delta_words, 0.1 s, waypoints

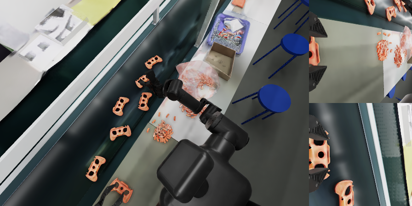R -74 955 549, -47 59 66, 81 0 58, 59. L -208 950 -187, 52 59 62, 77 0 -64, 58. Camera 1018, 0 94 34, 100 0 0

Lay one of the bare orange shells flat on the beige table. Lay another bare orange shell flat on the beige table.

R left 10 down 27 away 18 ccw 2 open 1 L left 20 up 11 away 14 ccw 18 open 1
